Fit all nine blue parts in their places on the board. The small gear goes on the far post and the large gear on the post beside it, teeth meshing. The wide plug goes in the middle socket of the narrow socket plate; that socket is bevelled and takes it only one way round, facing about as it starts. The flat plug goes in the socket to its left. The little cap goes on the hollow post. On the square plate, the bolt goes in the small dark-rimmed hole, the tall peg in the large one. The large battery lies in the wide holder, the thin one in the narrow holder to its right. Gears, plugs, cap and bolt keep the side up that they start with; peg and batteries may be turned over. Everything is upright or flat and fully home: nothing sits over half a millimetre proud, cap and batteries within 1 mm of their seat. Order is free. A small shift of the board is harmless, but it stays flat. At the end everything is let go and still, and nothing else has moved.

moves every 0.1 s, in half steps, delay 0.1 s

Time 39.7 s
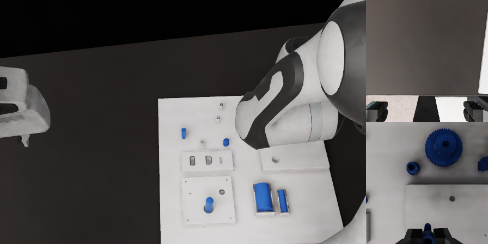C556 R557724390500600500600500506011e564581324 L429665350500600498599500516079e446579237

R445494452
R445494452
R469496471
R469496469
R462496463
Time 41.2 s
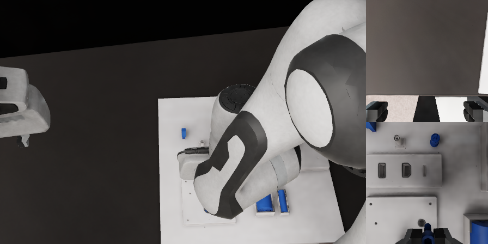C556 R528727365500600500600500505011e554579317 L429665350500600498599500516079e446579237

R494506492
R495502495
R499506498
R500510500
R500516500
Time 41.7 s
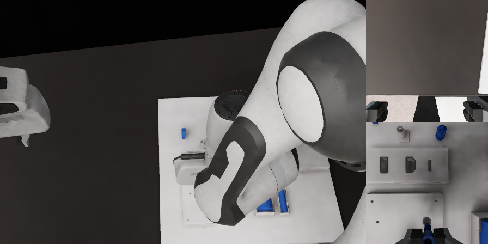C556 R527729364500600500600500505011e553580320 L429665350500600498599500516079e446579237

R498510499
hold
R502496501
R502496501
R500496500
hold
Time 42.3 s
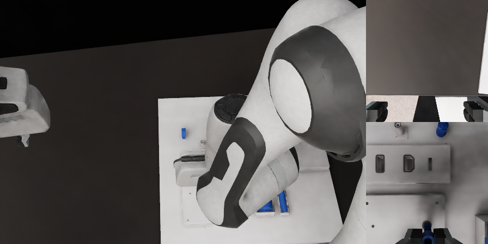C556 R527730364500600500600500505011e552581322 L429665350500600498599500516079e446579237

hold
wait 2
R500500500502500501500
R498502499505500503500
R498504499
R501506498
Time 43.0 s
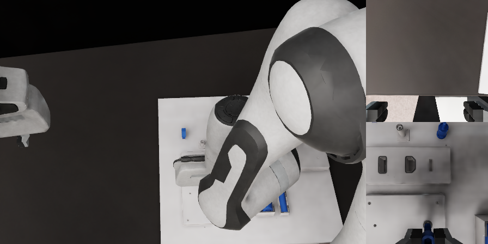C556 R526730364499600502600501505011e552581322 L429665350500600498599500516079e446579237

R501506502
R499506504
R499508502
R499508502
R499504502
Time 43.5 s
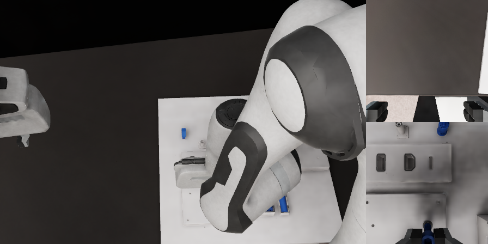C556 R526731364499600502600501505011e551582323 L429665350500600498599500516079e446579237

hold
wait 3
R500506500
R500508500
R500510500
R499508502
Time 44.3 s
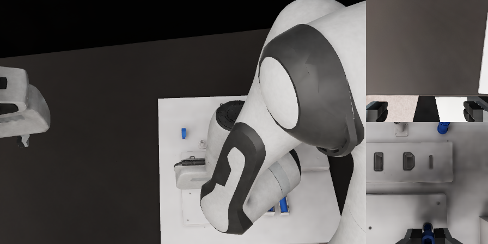C556 R526733364499600502600501505011e550583324 L429665350500600498599500516079e446579237

R500506500
R500504500
hold
hold
hold
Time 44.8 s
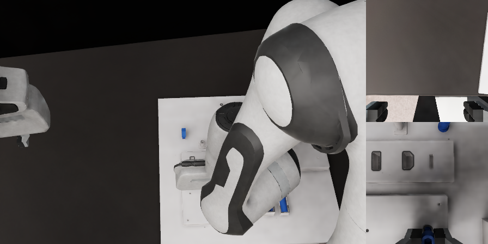C556 R526733364499600502600501505011e549583325 L429665350500600498599500516079e446579237

hold
R500500500500500500514
R500500500500500500508
R500500500500500500510
hold
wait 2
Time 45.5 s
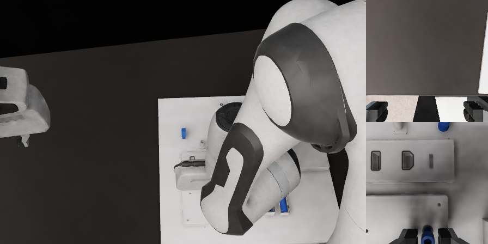C556 R526734364499600502600501505021e550583324 L429665350500600498599500516079e446579237

hold
R500486500
R500476500
R495462509
R490458520
R478468542498500499500
R469478554
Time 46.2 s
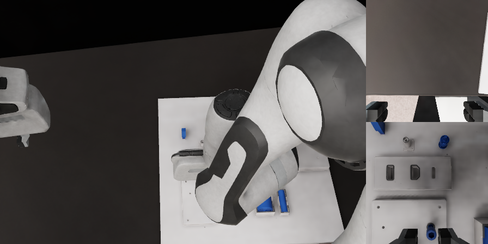C556 R524725368499600503600501505021e553580320 L429665350500600498599500516079e446579237

R475492541
R476498541496500499500
R474500549
R467498560
R465502559
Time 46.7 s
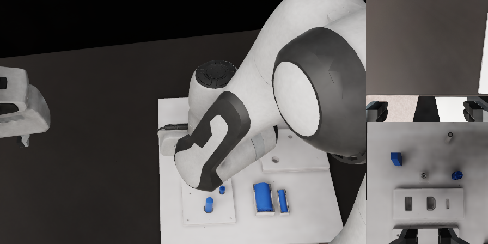C556 R517723382500600502600500505021e552582323 L429665350500600498599500516079e446579237

R466502555
R467502553496500499500
R472504550
R476504543
R477506537
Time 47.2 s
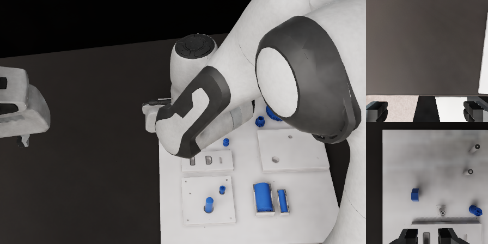C556 R509724395500600500600500505021e549586330 L429665350500600498599500516079e446579237

R486506523
R489508518
R492512514
R491514516
R492512512
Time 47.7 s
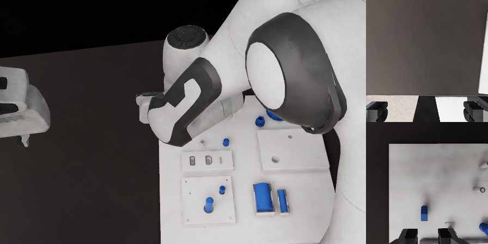C556 R506726400500600500600500505021e548589335 L429665350500600498599500516079e446579237

R493508511
R497510505
R498516501
R500516500
R499508502
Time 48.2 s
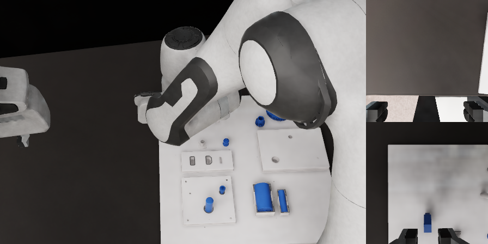C556 R506728401500600500600500505021e547591337 L429665350500600498599500516079e446579237

hold
hold
hold
hold
R501510498
R501516498500502500500
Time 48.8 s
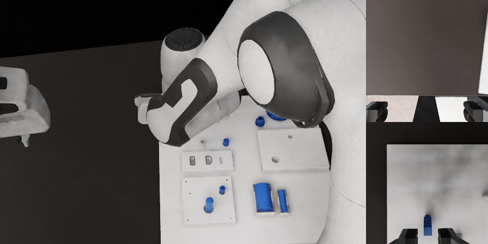C556 R506729401500600500600500505021e546592338 L429665350500600498599500516079e446579237

R500518500
R499516502
R499514502
R499510502
R499508502
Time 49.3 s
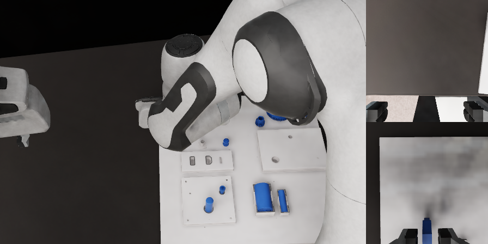C556 R506733401500600500600500505021e545594340 L429665350500600498599500516079e446579237

R499504502
R499504502
R498504501
R499502502500502500495
R500502500500502500495
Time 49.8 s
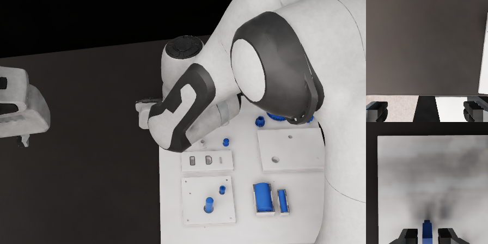C556 R506734401500600500600500504021e545595341 L429665350500600498599500516079e446579237

R499502502500500500495
R499500502500500500495
R499500502500500500493
R500500500500500500495
R500500500500500500495
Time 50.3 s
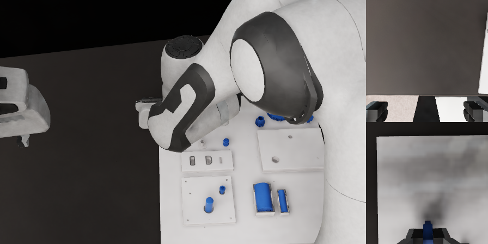C556 R506734401500600500600500504009e545595341 L429665350500600498599500516079e446579237

R500500500500500500495
R500500500500500500505
hold
hold
hold
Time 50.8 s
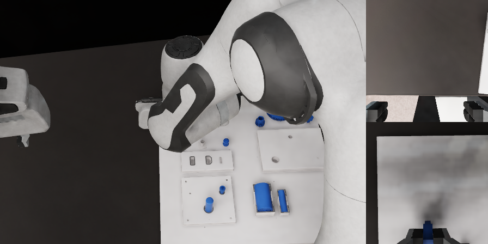C556 R506734401500600500600500504009e545594340 L429665350500600498599500516079e446579237

R501488498
R501476498
R505462481
R509456465
R517470445
R518484443
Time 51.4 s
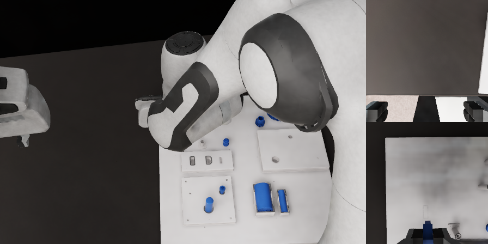C556 R507726396501600500600499504009e547589334 L429665350500600498599500516079e446579237

R516494448
R509494467
R506500477
R506510479
R506514479500498500500
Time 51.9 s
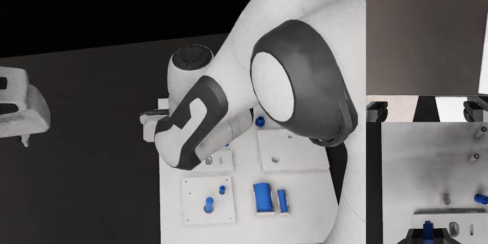C556 R510726387500600500600500504009e548585329 L429665350500600498599500516079e446579237

R505510483
R503506488
R502504492
R501508498
R500512500
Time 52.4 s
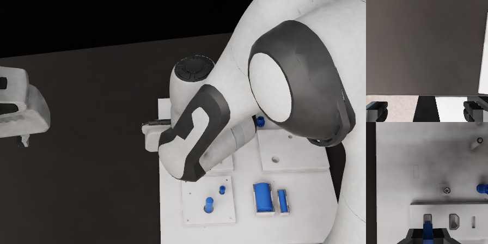C556 R510729383500600500600500505009e548586329 L429665350500600498599500516079e446579237

R500516500
R500512500
R499504502
hold
hold
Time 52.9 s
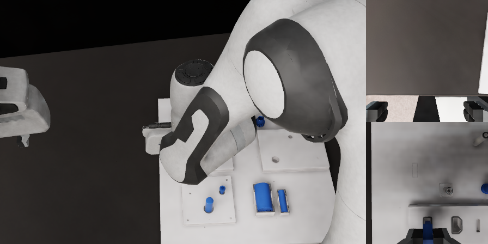C556 R510731383500600500600500505009e547587331 L429665350500600498599500516079e446579237

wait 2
R500502500
R500506500
R500508500
R500506500
R500504500
hold
R500504500
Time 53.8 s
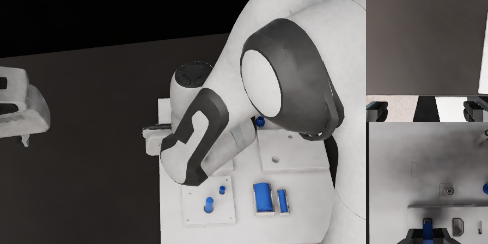C556 R511732383500600500600500505009e546588332 L429665350500600498599500516079e446579237

R500506500
R499504502
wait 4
R500504500
R500506500
R500510500
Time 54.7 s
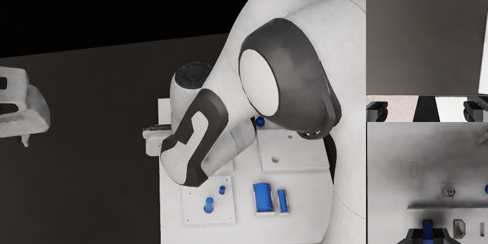C556 R511733383501600500600499505009e546588333 L429665350500600498599500516079e446579237

R500508500
R500506500
R500504500
hold
hold
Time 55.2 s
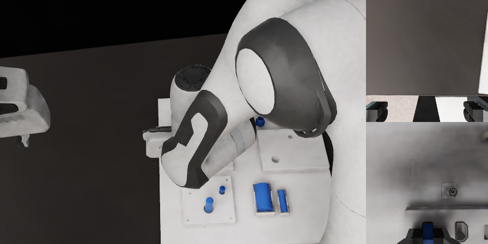C556 R511734383500600500600500505009e545589334 L429665350500600498599500516079e446579237

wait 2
R500502500500500500514
R500500500500500500505
R499500502500500500507
hold
R500498500500500500506
hold
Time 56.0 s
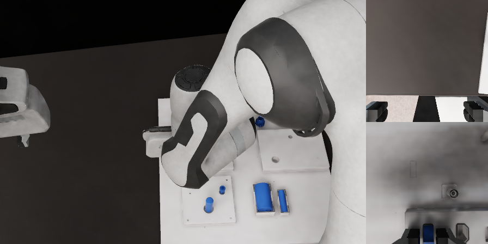C556 R510735383500600500600500505017e546589333 L429665350500600498599500516079e446579237

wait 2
R500486500
R500474500
R504454501
R508446500
R532460511499500502508
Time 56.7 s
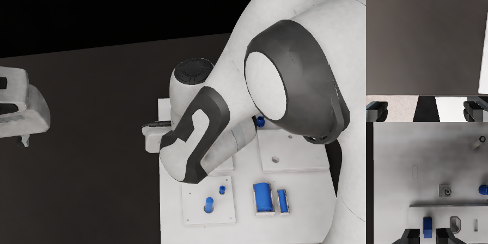C556 R511727384501600500600499505017e548586329 L429665350500600498599500516079e446579237

R554478521499500502508
R552496522500500500506
R550498522
R550498522
R567498528
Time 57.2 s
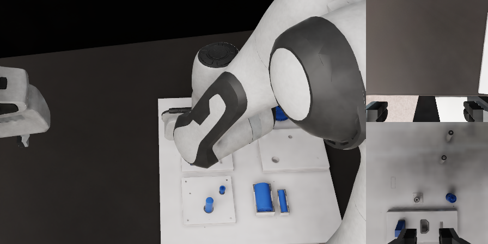C556 R522724388501600500600499505023e553583326 L429665350500600498599500516079e446579237

R569500529499498502500
R559500526
R559500526
R563502529
R563502529
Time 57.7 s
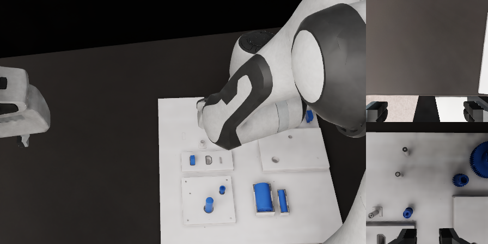C556 R541723396500600501600500506023e560583328 L429665350500600498599500516079e446579237

R561502529498498499500
R563502527
R561502529
R561504529
R563504529
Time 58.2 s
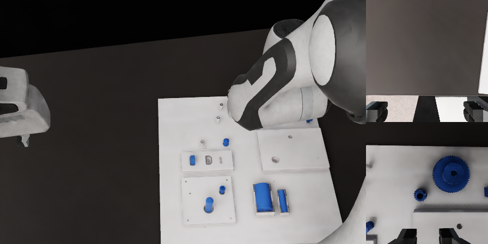C556 R556723402501600500600499507023e565584330 L429665350500600498599500516079e446579237

R563502529499498502500
R563502529
R559502526
R548504523
R538504519
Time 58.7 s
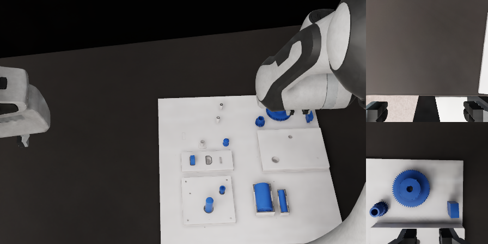C556 R573724410501600500600500507023e570586333 L429665350500600498599500516079e446579237

R525504513
R520510512
R516514509
R518516509
R516512509
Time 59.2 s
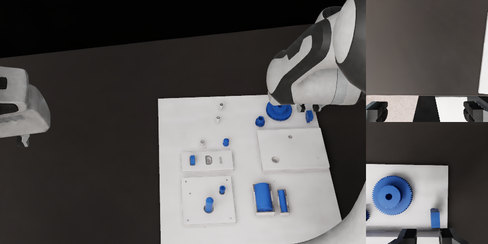C556 R578725412500600499600500507023e573588336 L429665350500600498599500516079e446579237

R512508508
R507506506
R503510503
R499514502
R499516502
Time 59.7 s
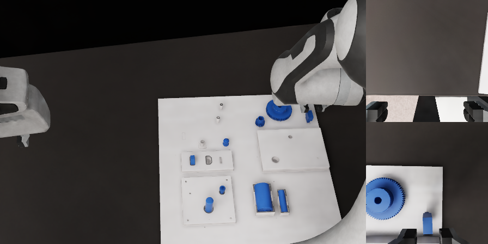C556 R580728413500600499600500507023e574590338 L429665350500600498599500516079e446579237

R501510502
R501504502
hold
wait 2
R502510501500496500500
R502518501
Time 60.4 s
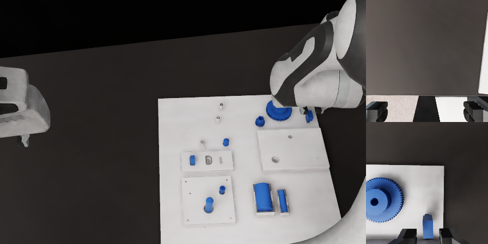C556 R580729413500600499600500509023e574591339 L429665350500600498599500516079e446579237

R502520501500496500500
R499512502
R499508502
R499512502
R500514500
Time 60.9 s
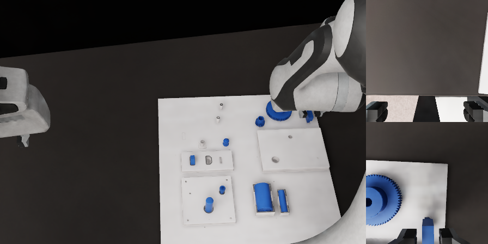C556 R580732413500600499599500510023e574592341 L429665350500600498599500516079e446579237

R501510502
R501506502
R499504502
R500506500
R499502502502502501495
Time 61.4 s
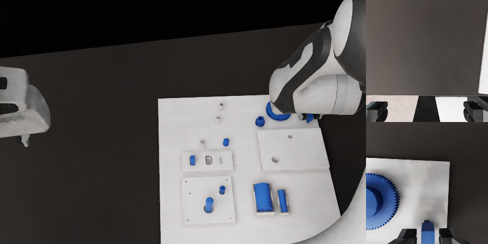C556 R580734413500600499599500510023e575594342 L429665350500600498599500516079e446579237

R502500501500502500495
R500500500500500500490
R500502500500500500494
R499500502500500500493
R500500500500500500495
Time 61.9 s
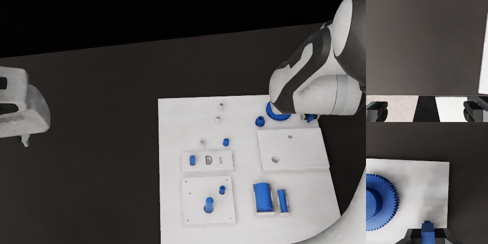C556 R580734413500600500600500510012e575594342 L429665350500600498599500516079e446579237

R500500500500500500495
R500500500500500500495
R500500500500500500505
hold
hold
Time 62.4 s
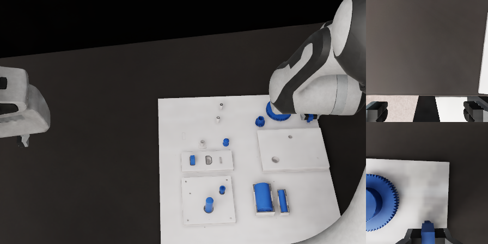C556 R580734413500600500600500510011e575593342 L429665350500600498599500516079e446579237

hold
R500490500
R498480499
R484466491
R469462483
R450470472
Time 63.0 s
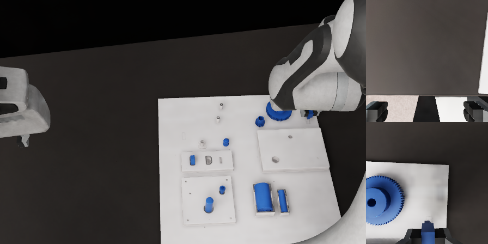C556 R578729412500600500599500510011e573591339 L429665350500600498599500516079e446579237

R440480469
R457490476
R456494478502504501500
R451496472
R434496468
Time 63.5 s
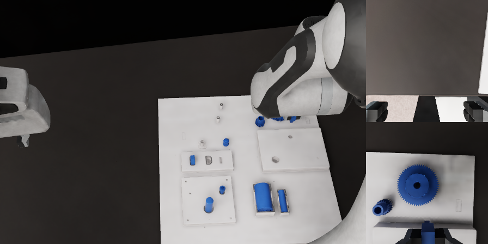C556 R565727405500600500600500509011e568587334 L429665350500600498599500516079e446579237

R434494468
R444496470500502500500
R444500468
R438498469500502500500
R438498469
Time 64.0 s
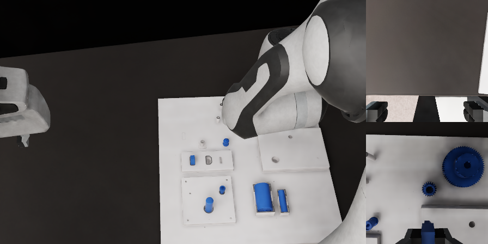C556 R548726397500600499600500508011e562584330 L429665350500600498599500516079e446579237

R442498470500502500500
R440498469
R440498469502502499500
R440498469
R446500471500502500500
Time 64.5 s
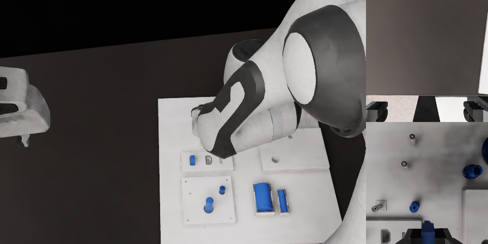C556 R533726390500600500600500507012e556583328 L429665350500600498599500516079e446579237

R456502478
R463500482
R473502486
R480506488
R486510492
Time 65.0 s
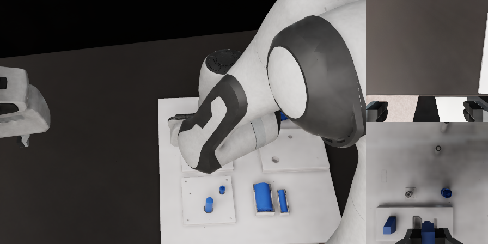C556 R523726385500600499600500506012e552583327 L429665350500600498599500516079e446579237

R484514491
R487512494
R490508497
R496510499
R498514499
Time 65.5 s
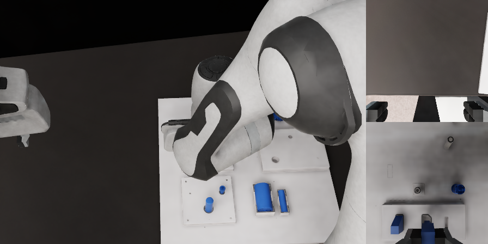C556 R520729384500600499600500506012e550585329 L429665350500600498599500516079e446579237

R499516502
R499508502
hold
hold
hold
